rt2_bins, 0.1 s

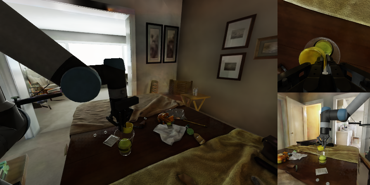R 412 3 146, 6 0 -100, -100 3 -6, 6. Camera 191 -365 435, 63 72 -28, 75 -66 0

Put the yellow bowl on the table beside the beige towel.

0 137 121 140 128 128 128 255
